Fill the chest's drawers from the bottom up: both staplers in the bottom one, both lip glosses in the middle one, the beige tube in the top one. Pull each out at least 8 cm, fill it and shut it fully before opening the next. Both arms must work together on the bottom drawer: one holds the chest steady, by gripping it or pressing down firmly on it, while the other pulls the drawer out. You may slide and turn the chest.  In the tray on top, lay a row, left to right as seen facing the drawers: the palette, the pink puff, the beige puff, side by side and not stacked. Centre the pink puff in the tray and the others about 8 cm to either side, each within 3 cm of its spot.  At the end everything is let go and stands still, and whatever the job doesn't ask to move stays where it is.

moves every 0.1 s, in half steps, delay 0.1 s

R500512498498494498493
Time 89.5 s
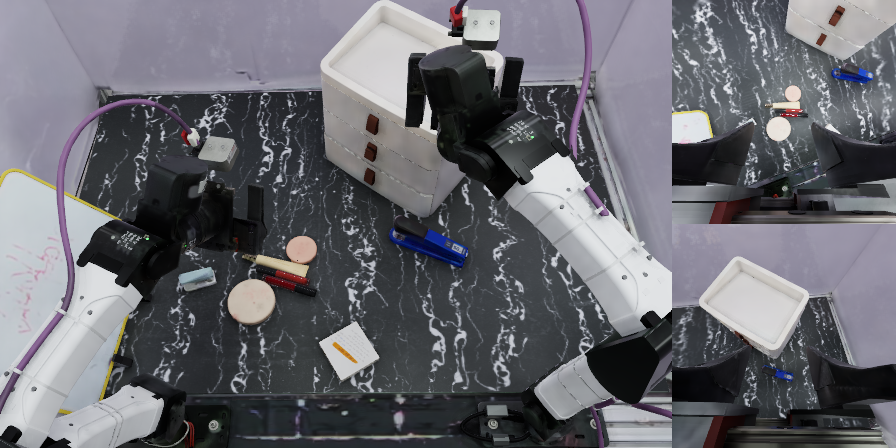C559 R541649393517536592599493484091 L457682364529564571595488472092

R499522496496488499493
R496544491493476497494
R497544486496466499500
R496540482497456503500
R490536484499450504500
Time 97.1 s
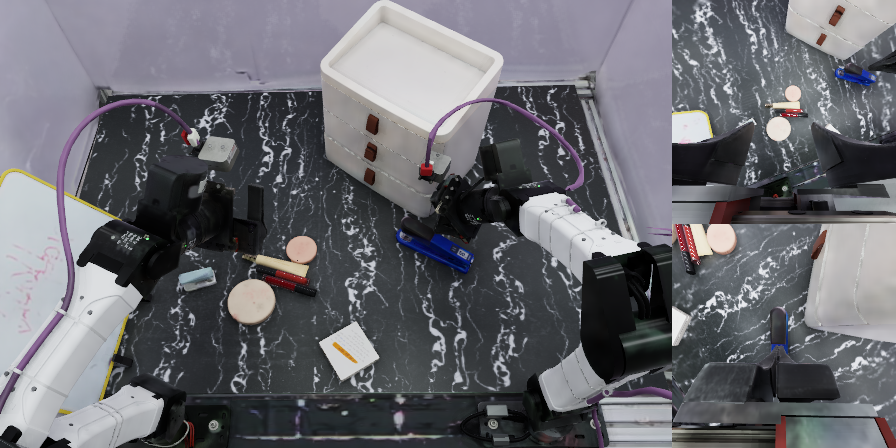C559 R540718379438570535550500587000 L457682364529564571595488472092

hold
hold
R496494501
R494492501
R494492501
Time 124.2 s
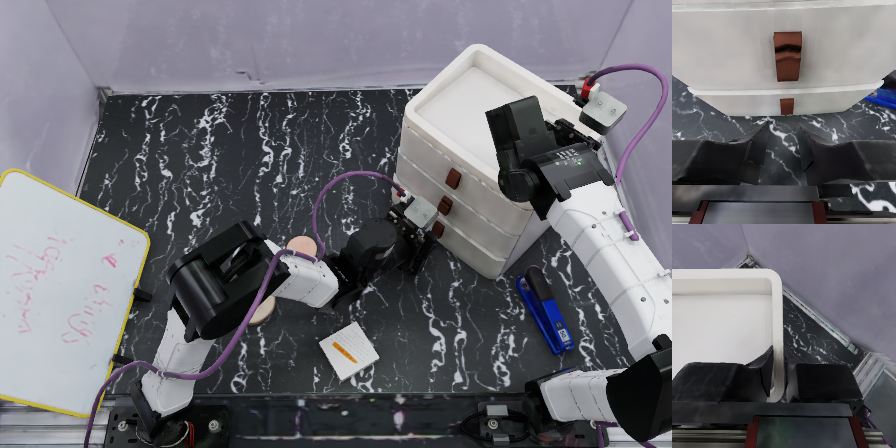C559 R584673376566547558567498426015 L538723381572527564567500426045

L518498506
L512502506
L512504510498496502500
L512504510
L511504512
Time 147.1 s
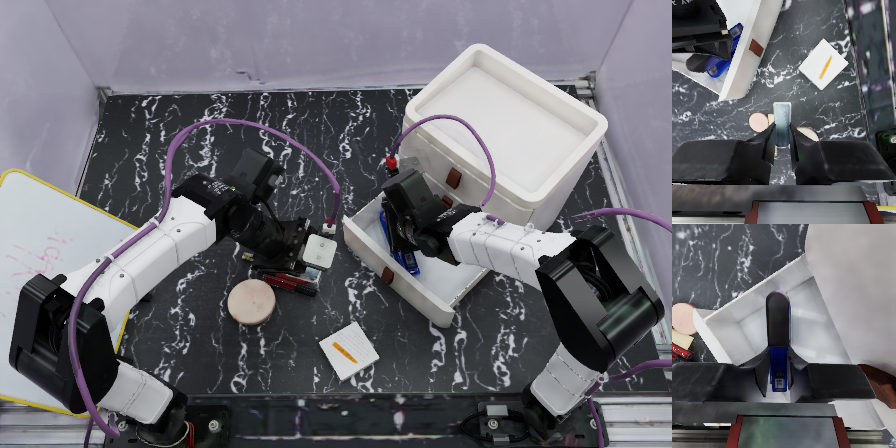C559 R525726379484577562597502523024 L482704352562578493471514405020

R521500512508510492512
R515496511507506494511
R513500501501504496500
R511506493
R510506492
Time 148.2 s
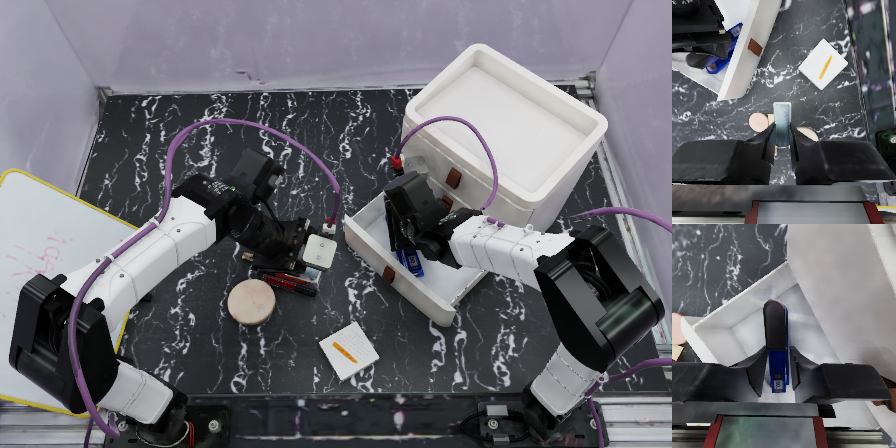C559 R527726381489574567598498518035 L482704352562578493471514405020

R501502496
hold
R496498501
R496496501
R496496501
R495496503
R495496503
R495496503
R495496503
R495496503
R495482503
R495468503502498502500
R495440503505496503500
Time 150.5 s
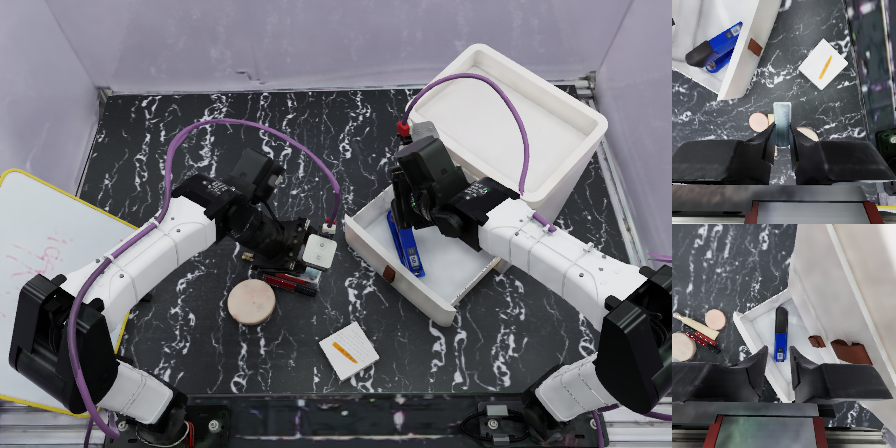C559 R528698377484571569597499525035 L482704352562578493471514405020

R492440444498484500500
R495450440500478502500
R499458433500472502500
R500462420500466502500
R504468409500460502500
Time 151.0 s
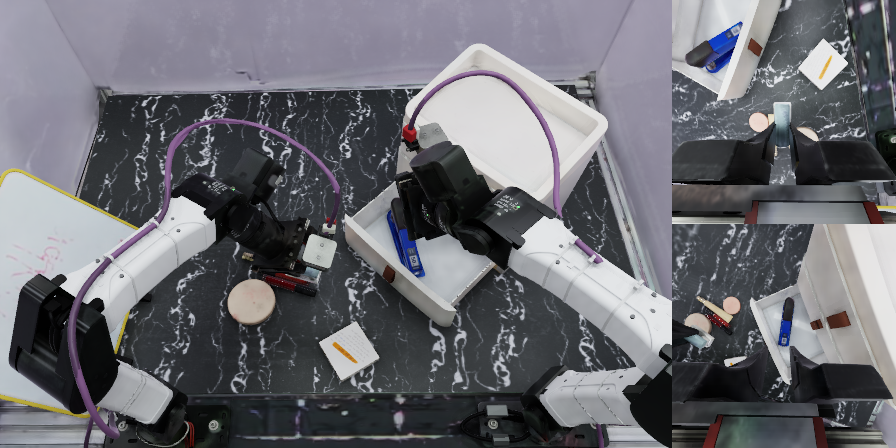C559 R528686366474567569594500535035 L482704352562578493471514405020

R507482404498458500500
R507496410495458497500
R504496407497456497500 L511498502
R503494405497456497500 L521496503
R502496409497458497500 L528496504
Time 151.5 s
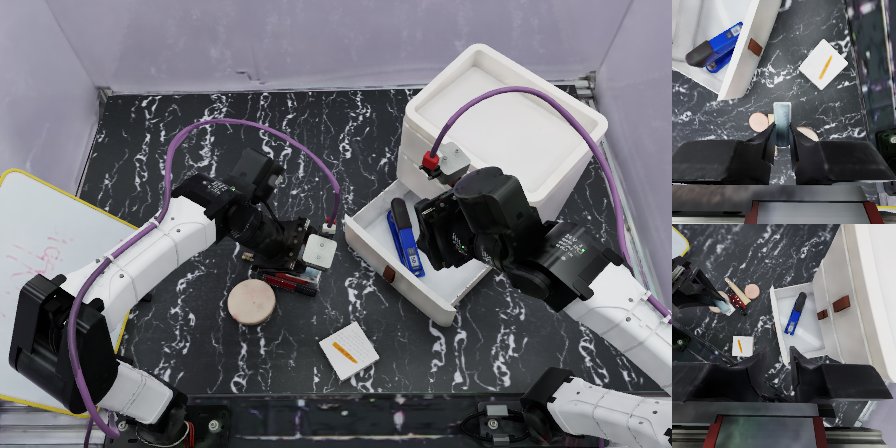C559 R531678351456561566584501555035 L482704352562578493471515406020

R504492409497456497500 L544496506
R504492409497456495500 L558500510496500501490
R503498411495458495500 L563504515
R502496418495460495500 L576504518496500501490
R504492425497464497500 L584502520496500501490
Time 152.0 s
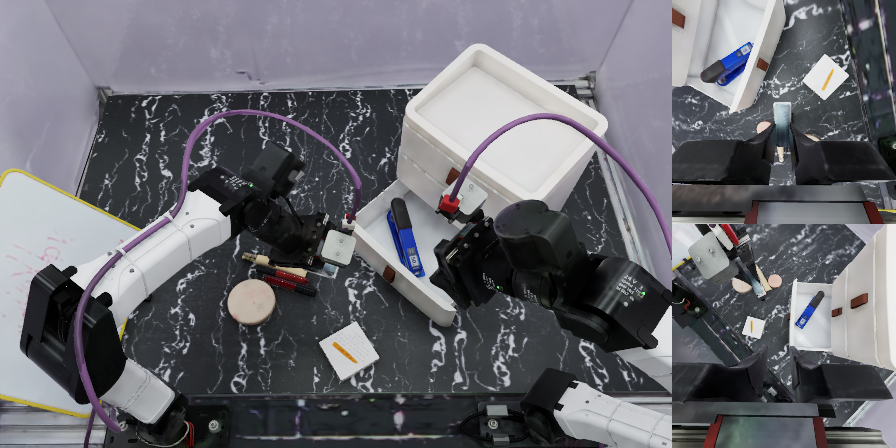C559 R533673335440557556568499573035 L491700353562578492468516407020

R503488430497466497500 L595498522
R499486441497472497500 L599496523498500502490
R497484451497476497500 L597498521
R498480462498482500500 L597500519497500503490
R498480472498486500500 L571508513495498503490
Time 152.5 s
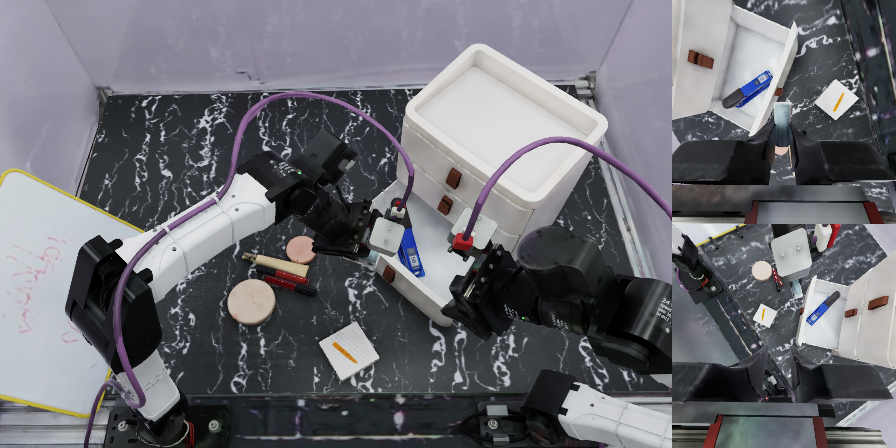C559 R534672324432558546555498583035 L509697356562578490465517408020

R496482482498490502500 L568510511495498505490
R493482489498494500500 L570512509493498506490
R492484492498494500500 L585508512495500505490
R492484492 L569514507495500505490
R493484495 L566528504494498508490
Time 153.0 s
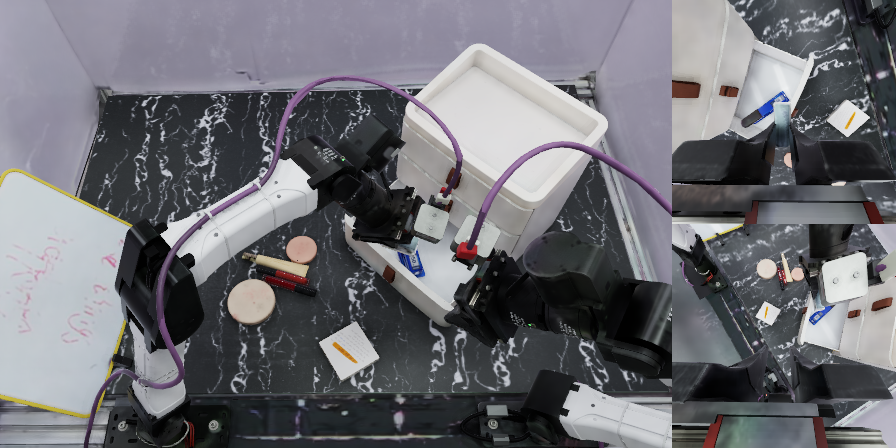C559 R535671322431557544552498585035 L524694360564577490463518409020

R493486495 L568536503492494508490
R493496497 L586538507493494506490
R495502497 L568540503493494506490
R498504498 L566550500493494506490
L564556502493492506490
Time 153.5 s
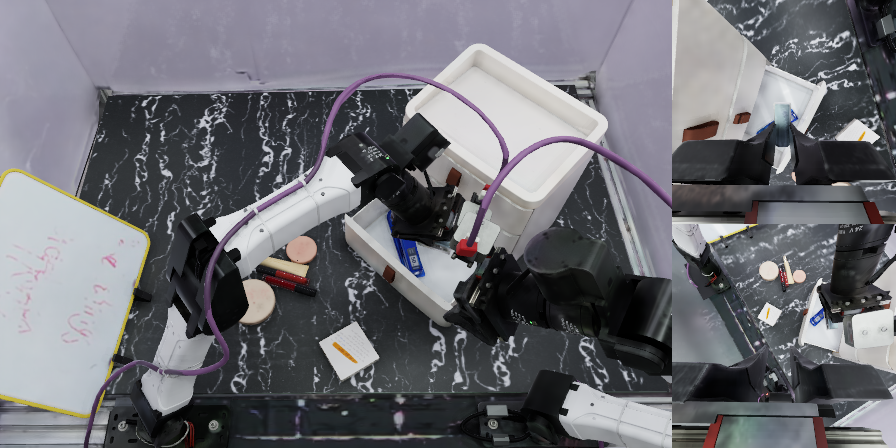C559 R534669322430558543551498586035 L538696361563577489463517409020

L565550506495490503490
L560570503495492503490
L549584499497492505490
L538592504498494502490
L528602506
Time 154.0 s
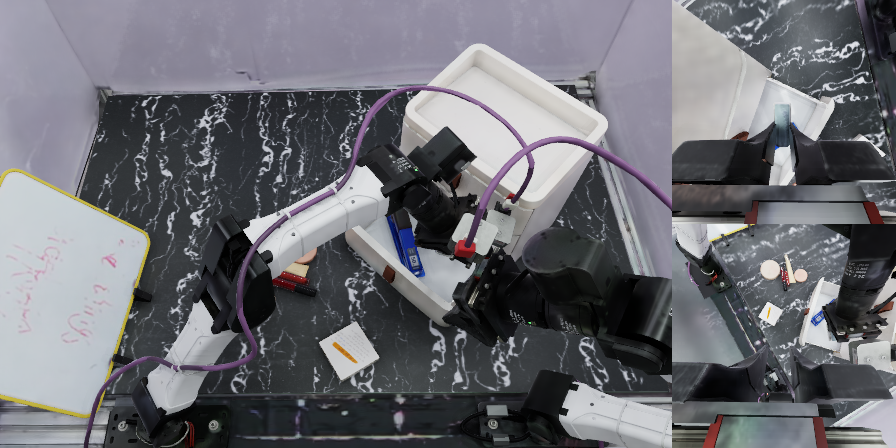C559 R534670321430558542550499586035 L547703361562577489465515407020

L517590504
L515586505
L516574507
L515572505
L511560504
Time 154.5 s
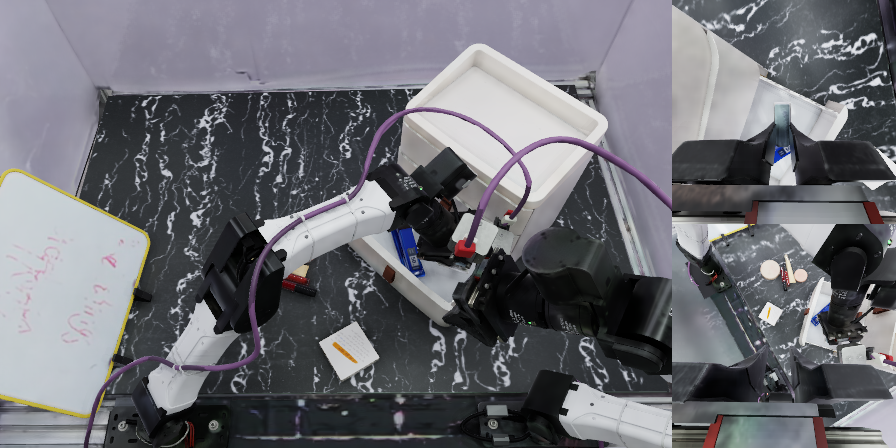C559 R534670321430558542550499586035 L548715361562578489466514407020

L513554503
L511554504
L508560500
L506560499
L506558499
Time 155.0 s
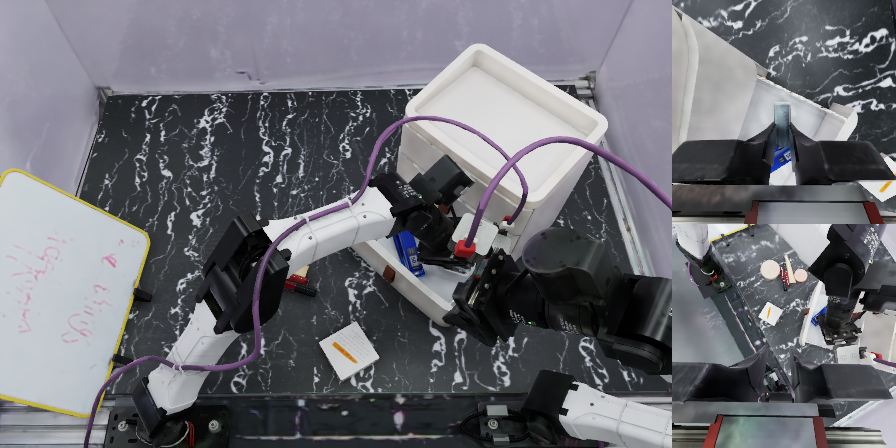C559 R534670321430558542550499586035 L549718362563577490466515407020

L504558499
L503560497
L503560497
L503554497
L503548497
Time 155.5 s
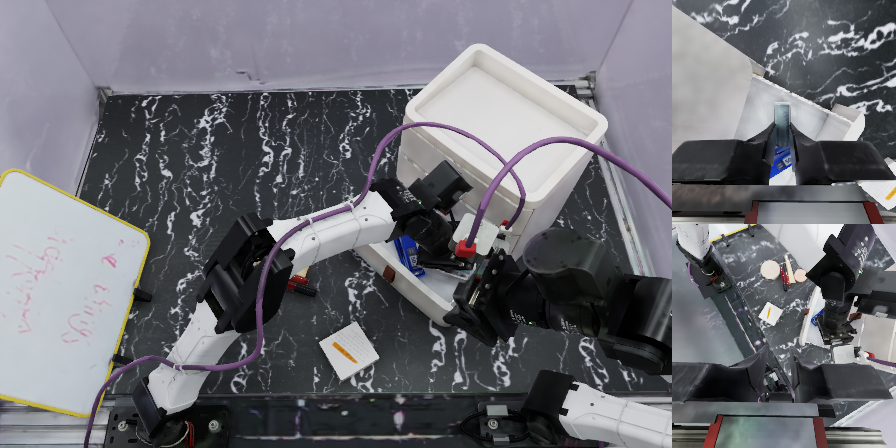C559 R534670321430558542550498586035 L549722362563577490466516407020

L503542497
L501542496
L501542496497496503514
L501542496497496503512
L501538496497498505511
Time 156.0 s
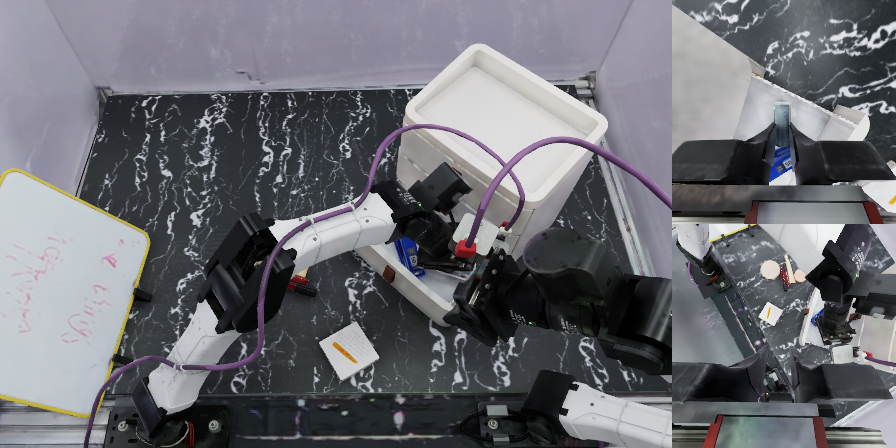C559 R534669321430558542550498586035 L549723362563577490466516407026

L503526497
L502512498
hold
L502490500
L500490500
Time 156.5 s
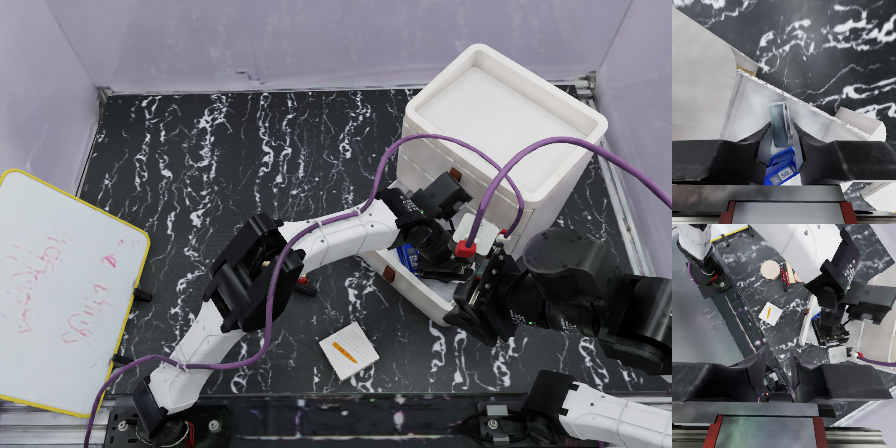C559 R534669321430558542550498586035 L549729361561578490467513407032

L500490500
L500492500
L502490500
L502490500
L500490500
L500492500
L500492500
L502492500
L500492500
L500492500
L500492500
L500478502501494494500
L502464502500490490500
L502436502500478484500
L502414502501470475500
L503396503501462469500
L508386508500458465500
L500400510500456465513
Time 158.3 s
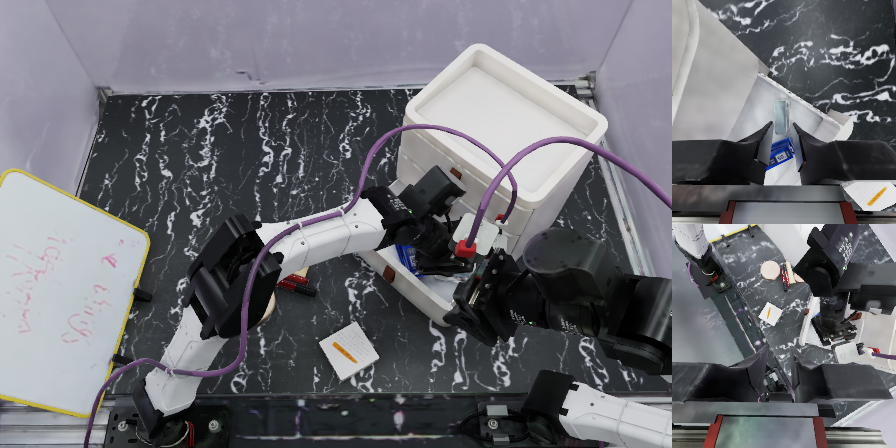C559 R534669321430558542550498586035 L548717360569572497480515403032

L490422510499456467513
L460454503497456468510
L439470501499454467500
L452480505500464473500
L452470513503464469500
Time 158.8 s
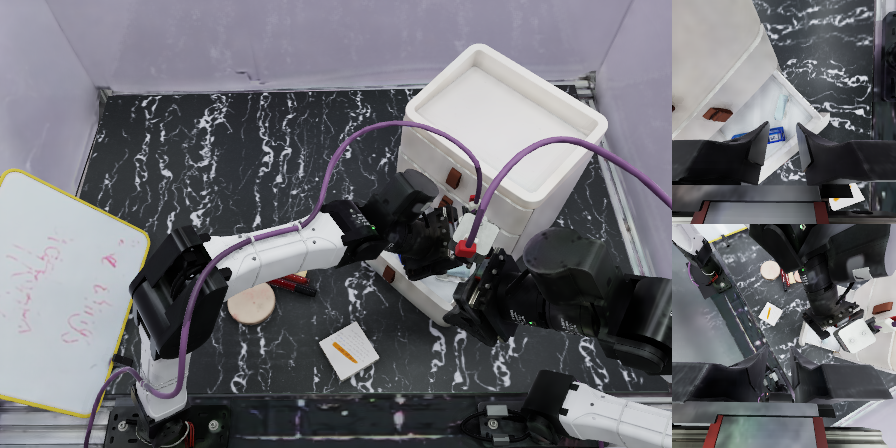C559 R534669321430558542550498586035 L540706357577562513505514401044

L449464520506462464500
L444480517504464470500
L434478515503462469500
L433470523504458464500
L437480522503462469500
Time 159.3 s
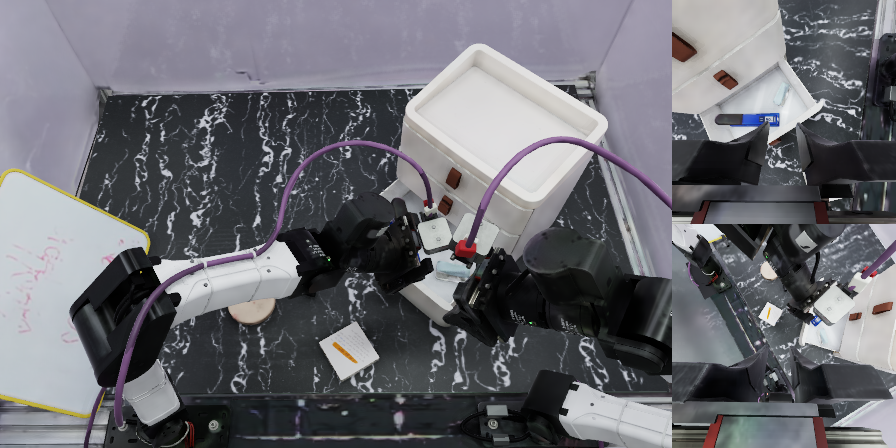C559 R534669321430558542550498586035 L531703354581552525522513403044

L435492521503458469500
L439498520505456466500
L438536516503452467500
L448556516501450467500
L474538522504460472500
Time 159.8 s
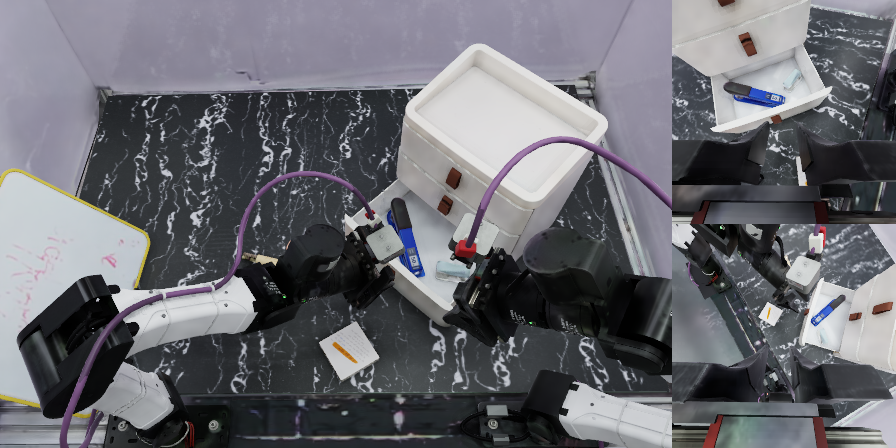C559 R534669321430558542550498586035 L517705353581541542543508410044

L492542520506466474500
L500550520507468476500
L498552517504472481500
L496556517502474483500
L503534524504476481500
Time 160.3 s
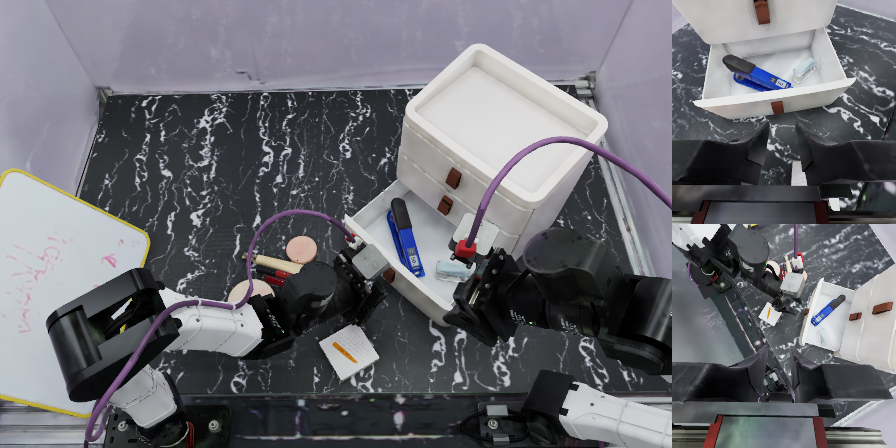C559 R534669321430558542550498586035 L514717353575535556559504419044

L519518537506480482500
L528518543504486489500
L541502556504490491500
L559486571506492488500
L565486578506492488500
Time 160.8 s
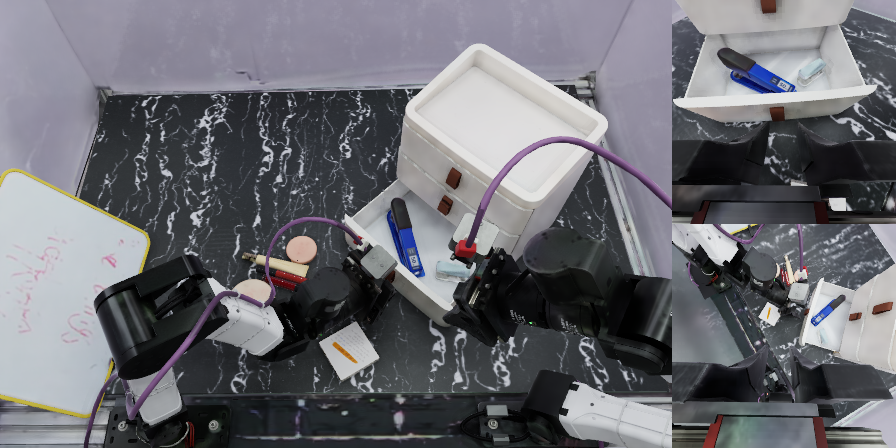C559 R534669321430558542550498586035 L520723358572531561564501424044

L561500581503492493500
L541504565501494496500
L541508563
L541514563
L535522554
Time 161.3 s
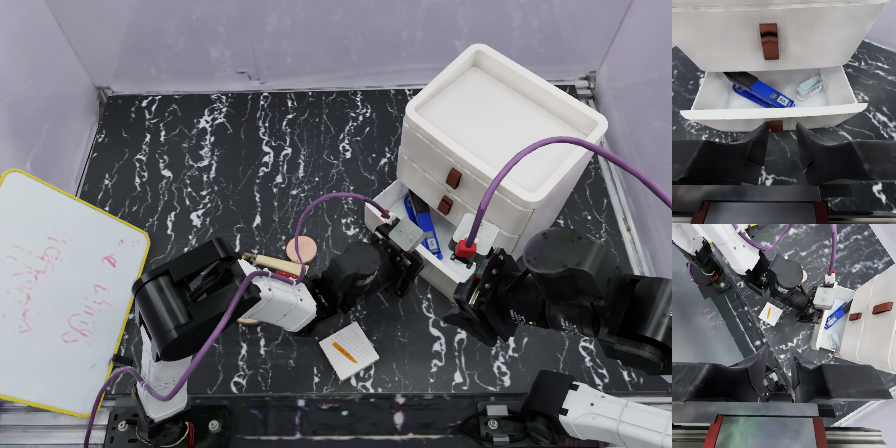C559 R534669321430558542550498586035 L532719369572526564566500425044

L540524559
L535524554
L530526551
L525526548
L518528543
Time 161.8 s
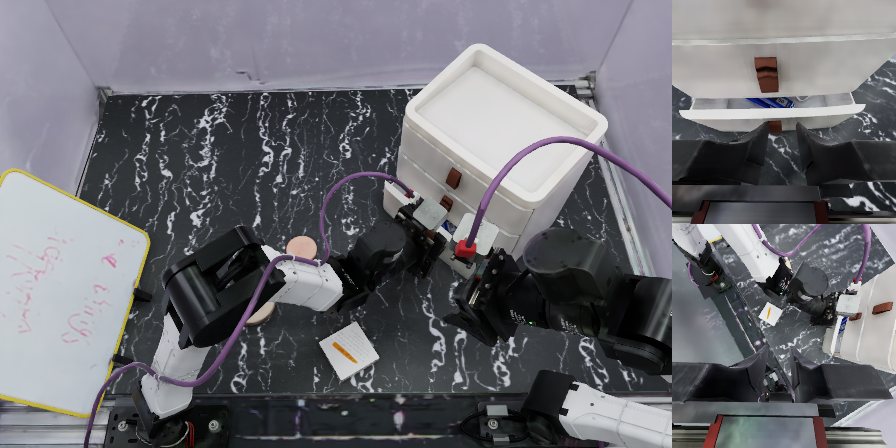C559 R534669321430558542550498586035 L541719377572526564566499425044

L510528537
L509528533
L507528529
L502530526
L502530528
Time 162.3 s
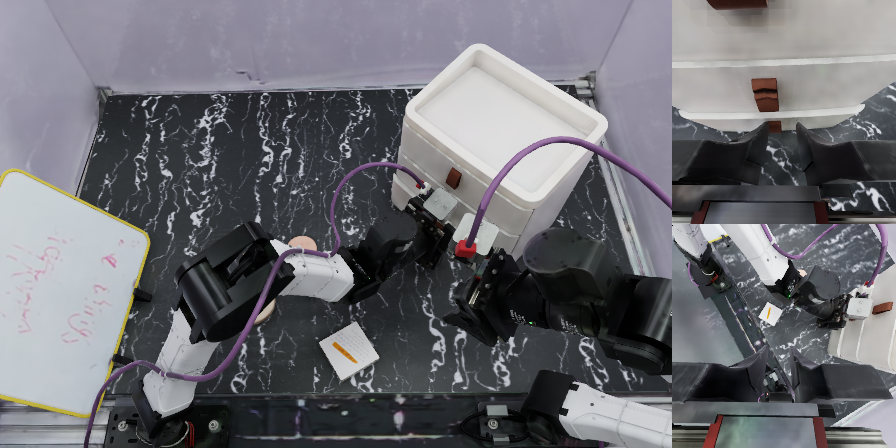C559 R534669321430558542550498586035 L545719381572526564567499425044

L502530526
L504530528
L504530528
L504530528
L504530528
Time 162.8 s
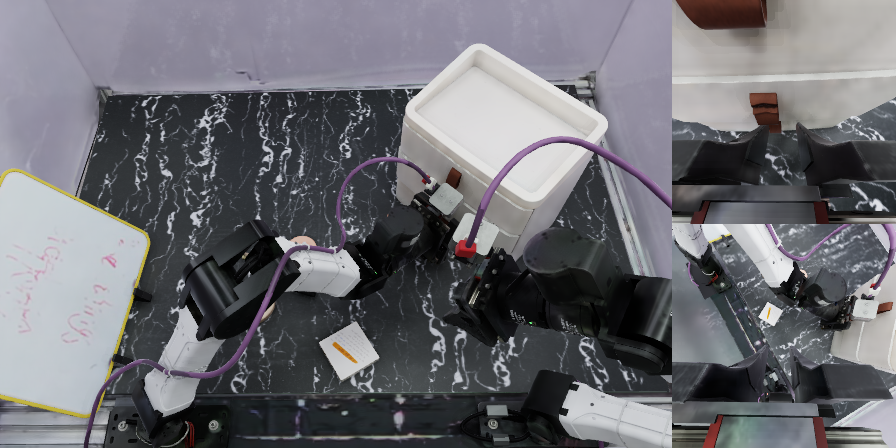C559 R534669321430558542550498586035 L548719383572527564567499426044

L501528524
L499526525
L499524523
L497524521
L499522521
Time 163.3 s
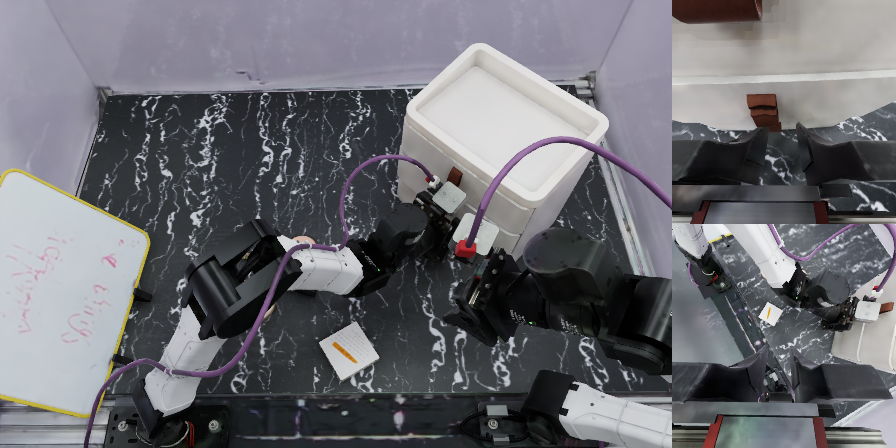C559 R534669321430558542550498586035 L548720384571529564567499426044

L497522521
L497518521
L496504519
L498496517505498497500
L501490514505498497500
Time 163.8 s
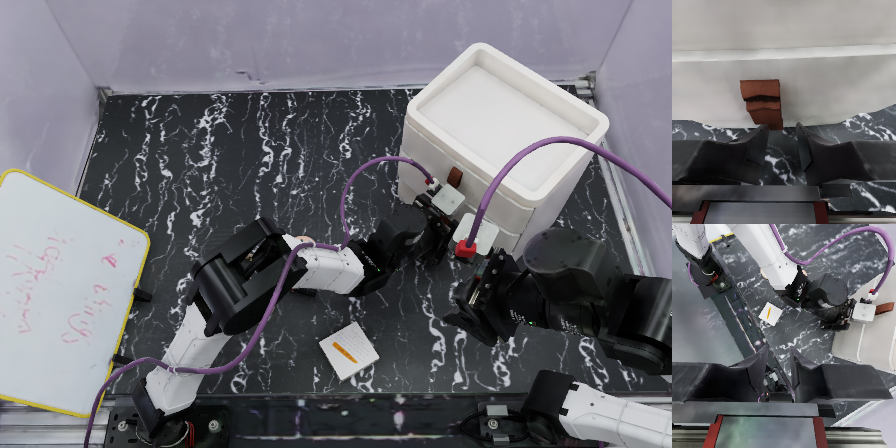C559 R534669321430558542550498586035 L548724385571531563566499425044

L501488512505498497500
L501488512505498497500
L500488510505498497500
L500488508
L501488506
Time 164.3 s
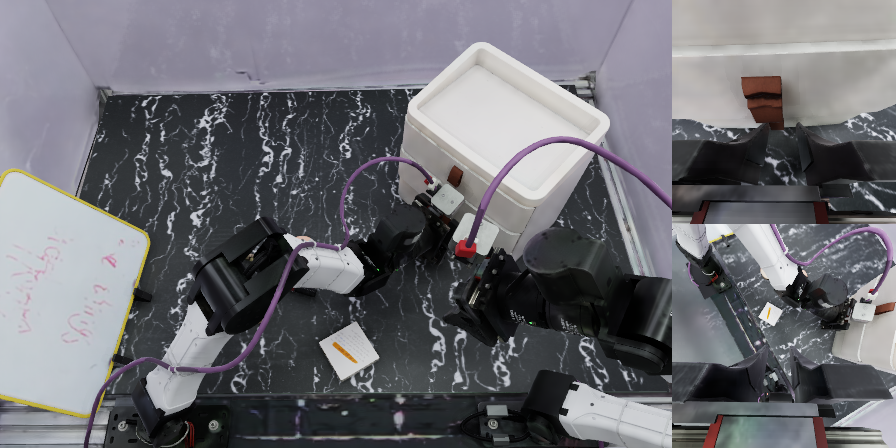C559 R534669321430558542550498586035 L548724386571530563566500425044

L501490504
L501490504
L501490504
L501490504
L501490504
L501490504
L501490504
L501490504
L501490504
L501490504
L490490494
L480490484
L470482474
L459474464
L461458464
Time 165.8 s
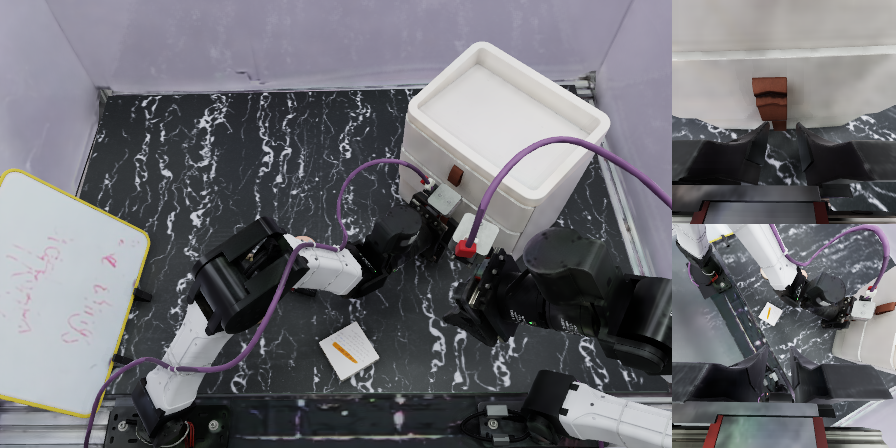C559 R534669321430558542550498586035 L547722387571525565567500426044

L470450466492502508500
L479452470488504511500
L479466472483504516500
L489484480482504520500
L496498484480506521500
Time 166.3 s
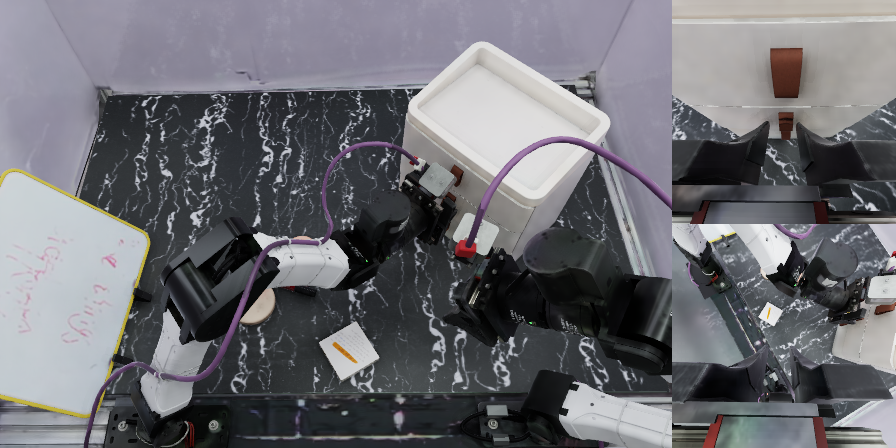C559 R534669321430558542550498586035 L545703388572515568569500427044

L500522482481506523500
L501532479480506521500
L502530483483506516500
L505530485485506514500
L505530485486504511500
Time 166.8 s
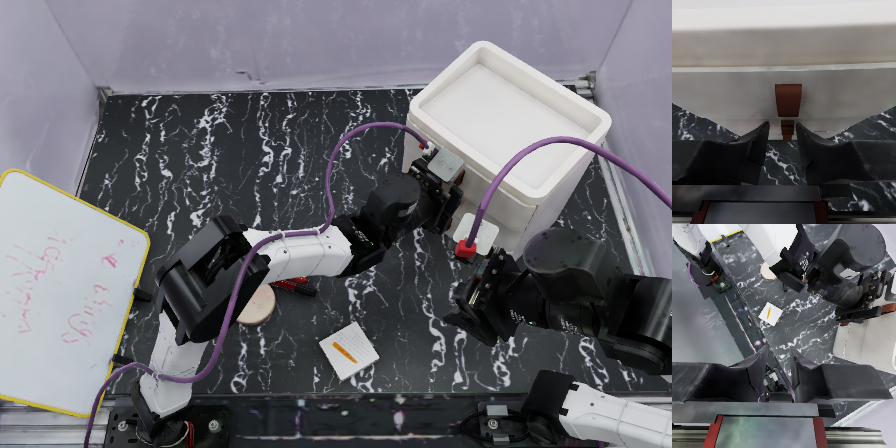C559 R534669321430558542550498586035 L546700389571521567568501427044

L502530483488504509500
L502530483488504509500
L502530483489504507500
L502530483489504507500
L502530483489504507500
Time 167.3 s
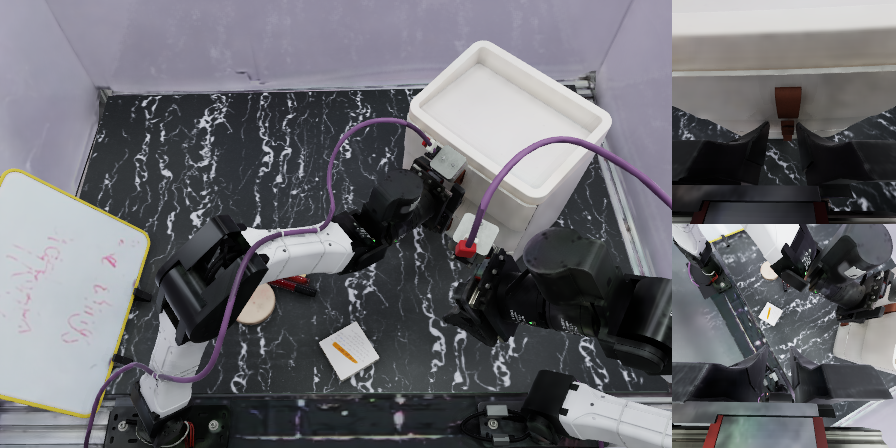C559 R534669321430558542550498586035 L546700389571523567568501427044

L502530483489504507500
L500530484489504507500
L501530485491504506500
L501528485491504506500
L499528486491502506500
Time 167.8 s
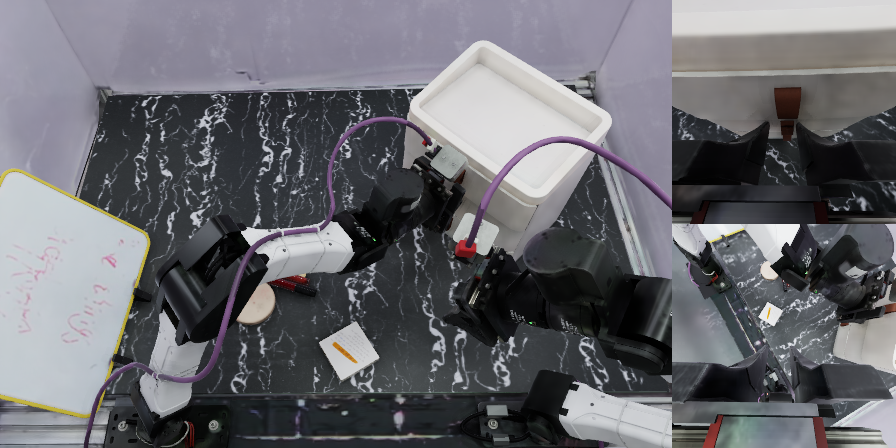C559 R534669321430558542550498586035 L546700389571524566568501427044

L497526488493502506500
L498520490495502505500
L497516495
L497512495
L497510497
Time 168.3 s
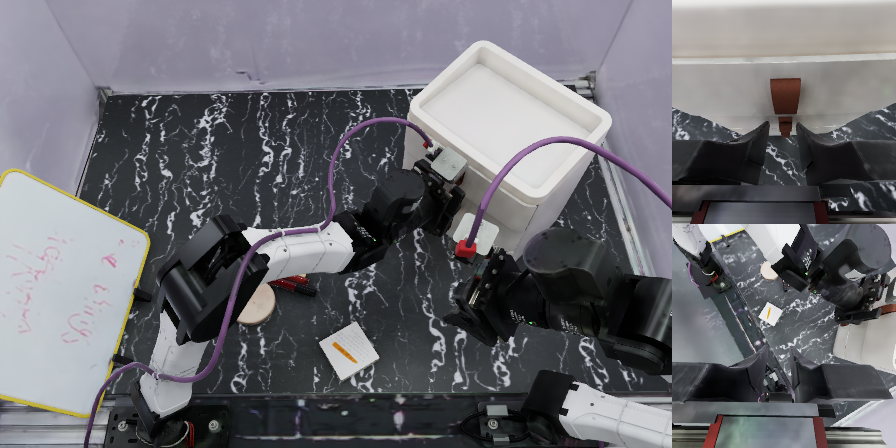C559 R534669321430558542550498586035 L546702388571527565567500426044

L498508498
L496506499
L496506499
L498506498
L498506498
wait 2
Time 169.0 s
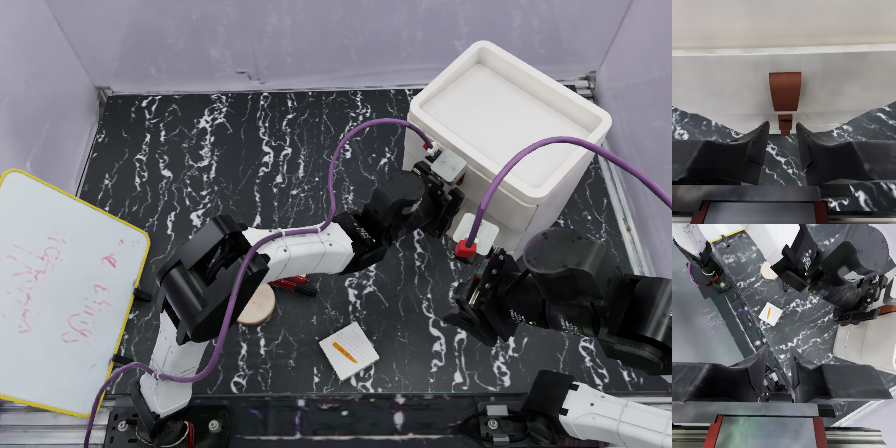C559 R534669321430558542550498586035 L546703388571528565567500426044

hold
hold
hold
L500498500502500500460
L500498500502500500460
L500496502502498500468
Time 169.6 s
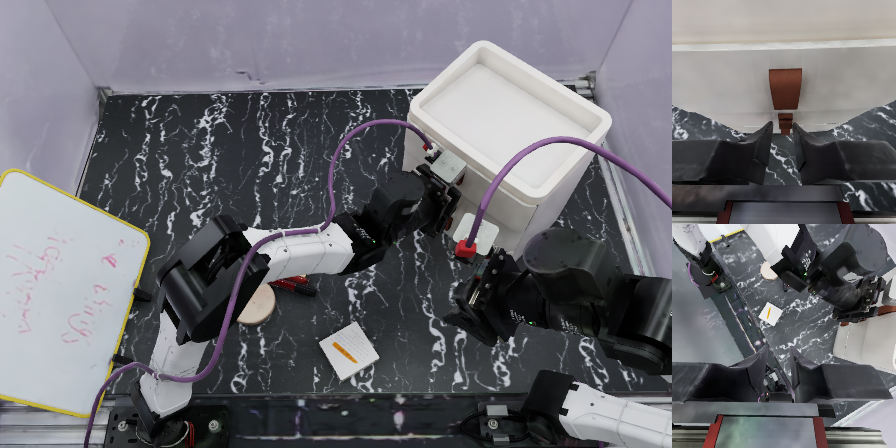C559 R534669321430558542550498586035 L546704387572528564567499426026

L497496505502496502481
L497496505502498502481
L495496507502496502481
L487496497
L478498486
L458498470
L440498454
L427500441
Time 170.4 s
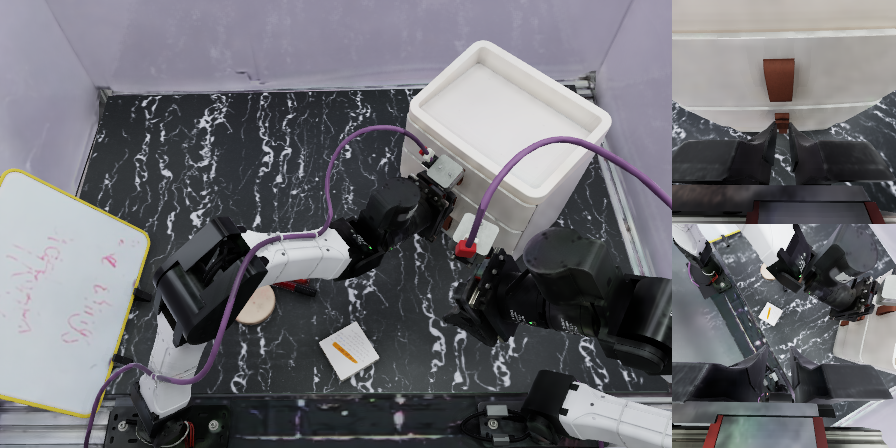C559 R534669321430558542550498586035 L545704386572526564567499425020

L422498437
L440498454
L440498454
L442496453
L445498457
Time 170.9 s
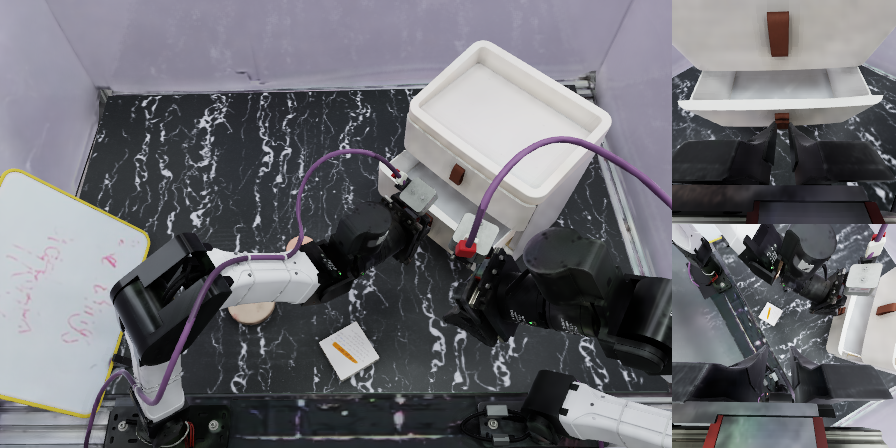C559 R534669321430558542550498586035 L533704374572527564567499425020

L446498461
L454496467
L458496468
L461496474
L467496479
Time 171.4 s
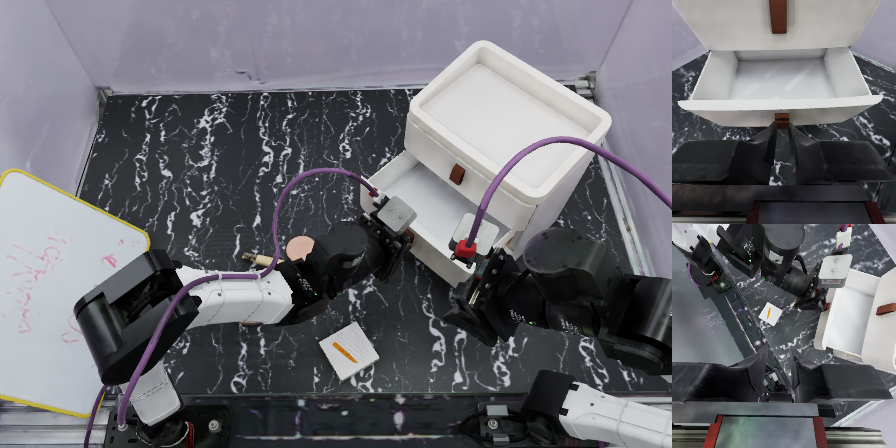C559 R534669321430558542550498586035 L525704367572527564567499425020

L471496482
L476496485
L478496486
L477494487
L475496487
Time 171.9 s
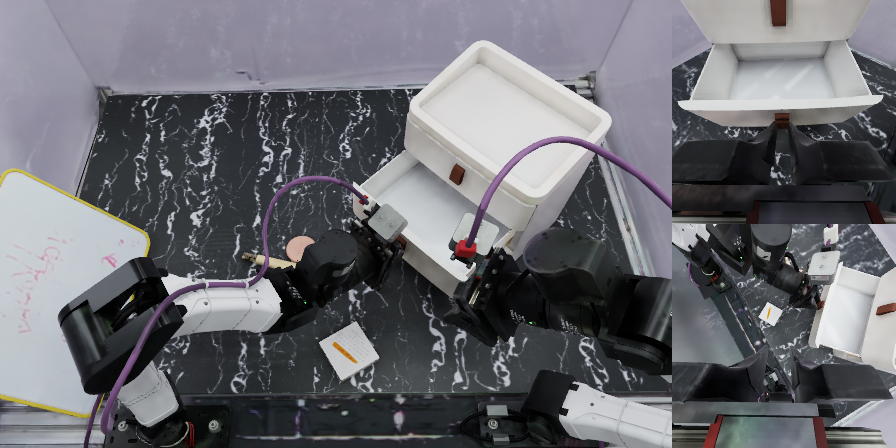C559 R534669321430558542550498586035 L522704364572527564567499425020

L475494487
L482494492
L485494495
L487494499
L487494499
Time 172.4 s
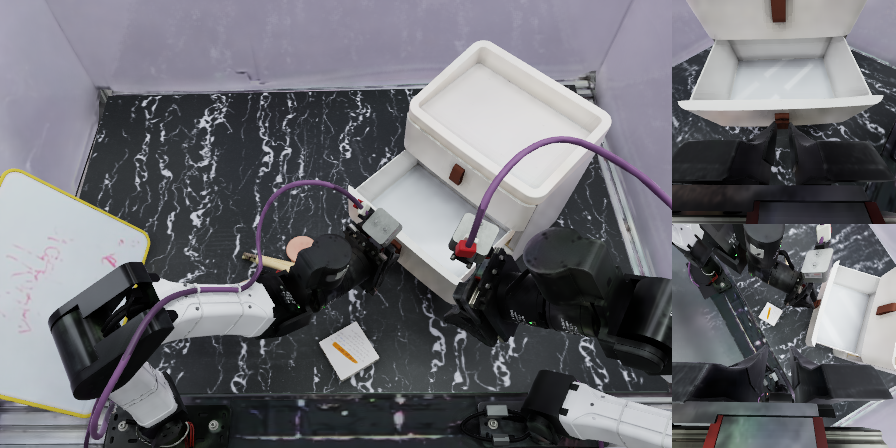C559 R534669321430558542550498586035 L520704362572527564566499425020

L487494499
L487494499
L489496498
L494494501
L497494503
L497494503
L497494503
L498494502
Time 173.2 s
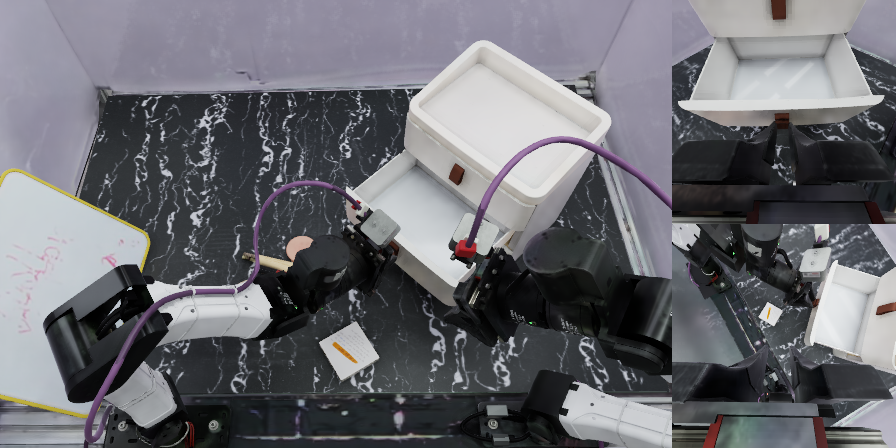C559 R534669321430558542550498586035 L519704361572528564567500425020

L498496502
L500494502
L500496502
L500494502
L500496502
L500496502
L501496504502500498521
L501496504502500498521
L500496502502500498520
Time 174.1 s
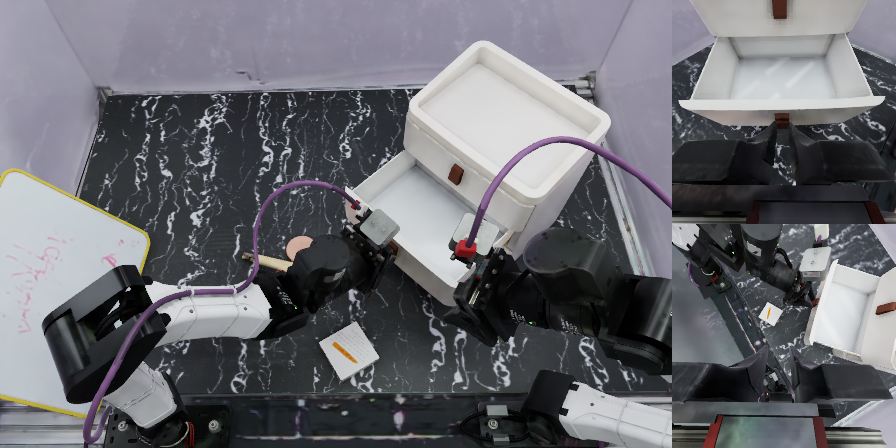C559 R534669321430558542550498586035 L519704362571529564567500426020

L509500494498506498500
L512506491498508498500
L512506489496510499500
L512506491496508499500
L500506484496508499500
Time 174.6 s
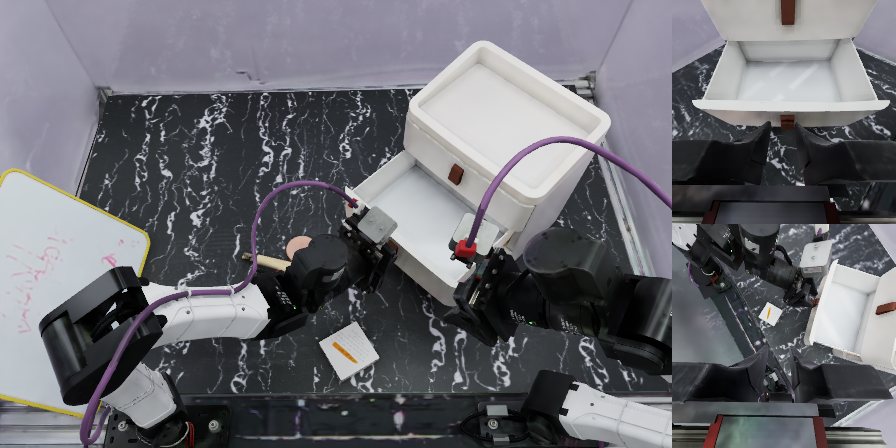C559 R534669321430558542550498586035 L517703363569527567569501428039

L489504478494508501500
L467504462493508506500
L447502448492508508500
R495506503500500500494 L431502438490508512500
R489512507498500498494 L426510435487510515500
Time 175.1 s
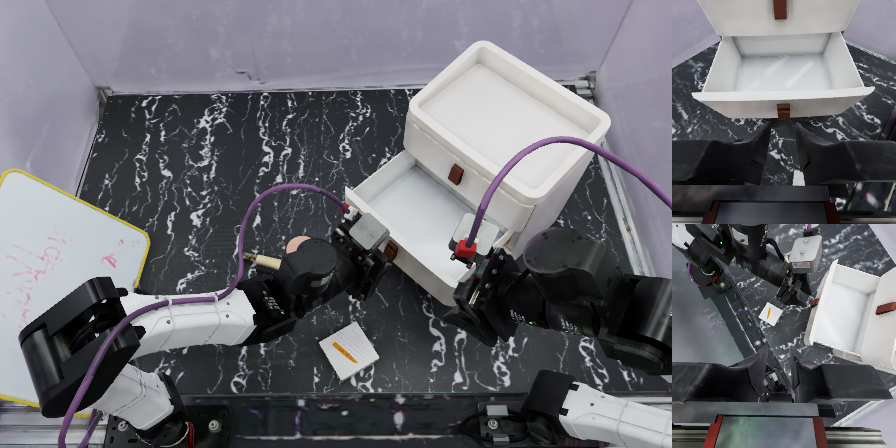C559 R534669321430558542550498586035 L513701358572529563566500425039

R484516510 L429522438486510518500
R475528516497498497500 L426534435484510522500
R468540520496498493500 L423542431483512524500
R462552523494496491500 L418542428483512526500
R469544517496496493500 L439538448484508522500
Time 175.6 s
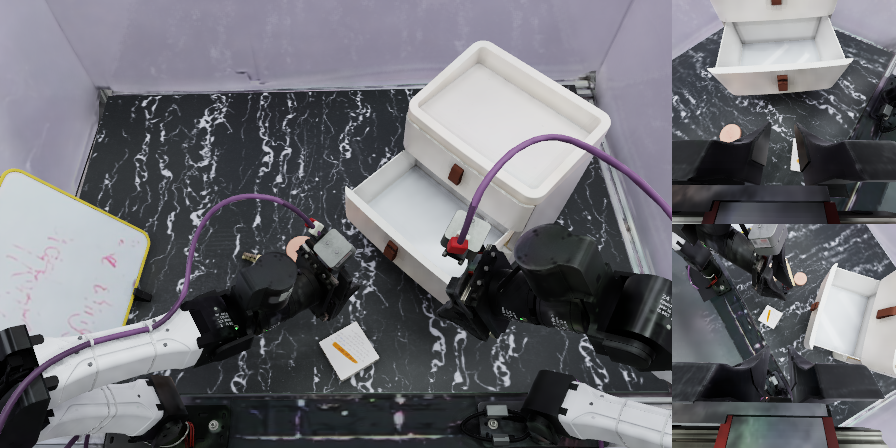C559 R531671323430558542550498586030 L501698347574534558562500421039

R464548520496496493500 L439540446485510524500
R458550524497494495500 L434546443483510526500
R449560530496494493500 L421546432481510527500
R458554524496494493500 L438538444486508522500
R455556527496494493500 L437542447485508524500
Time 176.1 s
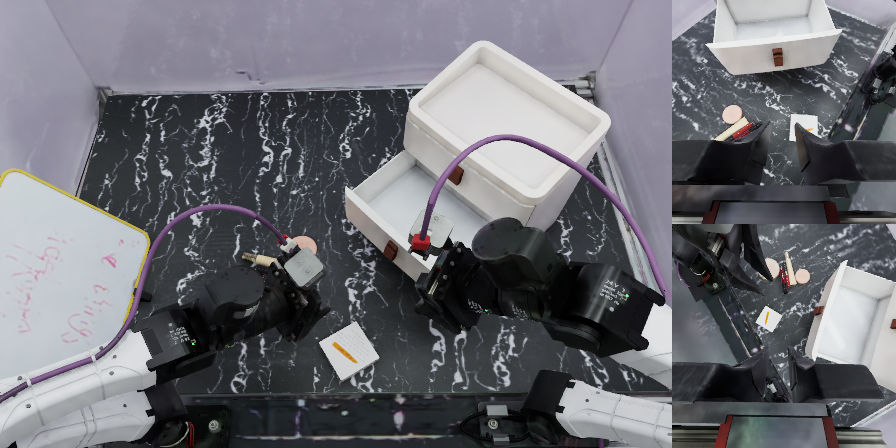C559 R524678328432562540549498587030 L489697338575540553558500418039

R449556530497492495500 L434550445484510528500
R442562534496492493500 L428550436482512529500
R438572536496492491500 L428542436483510526500
R437576539496492491500 L435534441485510524500
R438576536496492493500 L443534447485510524500
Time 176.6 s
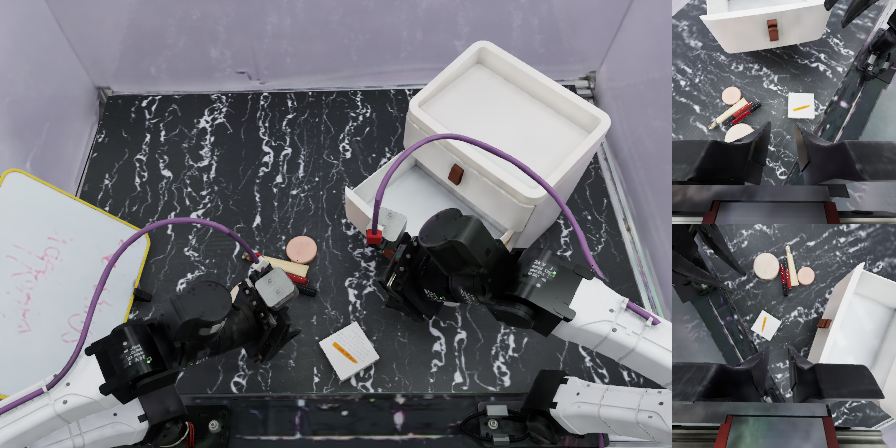C559 R515689334436568536547498588030 L479698329574546548554500416039

R438568534497490495500 L453530455486510522500
R437566537497490495500 L461518462489508517500
R438568536497492495500 L468508468492506512500
R438564536497492495500 L481504478494506510500
R435554539497492497500 L488502484495504507500
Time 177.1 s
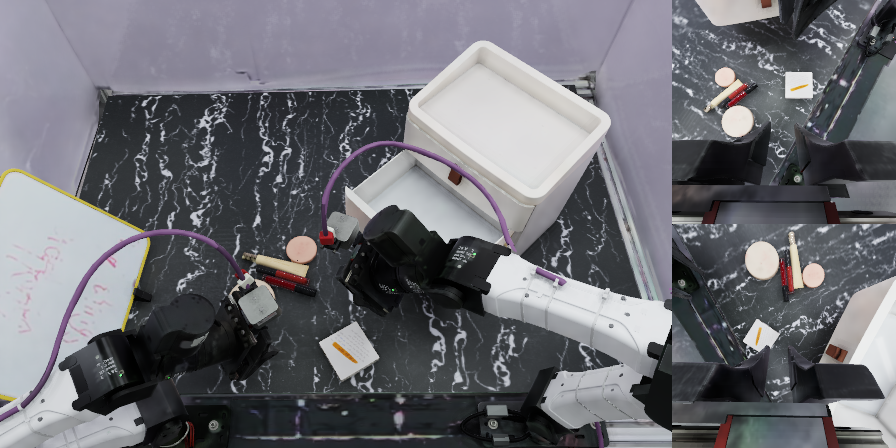C559 R504703341440574531544498590030 L471702323572554543552500414039

R433546540500492498500 L493500489495504507500
R428540543500492500500 L496496493
R432536542500492500500 L499494494
R438532536500492500500 L499496496
R454518525500492502500 L499498496
